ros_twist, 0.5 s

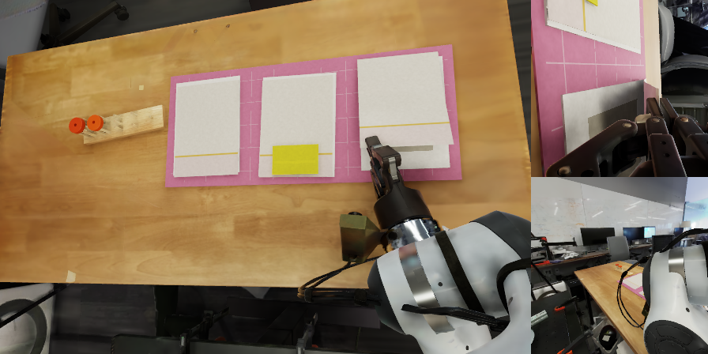R 577 -213 72, 88 28 -39, 41 -4 91, 2. Camera 425 -196 706, 15 26 -95, 2 -96 -26

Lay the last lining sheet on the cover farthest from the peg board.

twist: {linear: {x: -0.008, y: 0.001, z: -0.013}, angular: {x: 0.01, y: 0.01, z: 0.00}}
gripper: {position: 0.000}
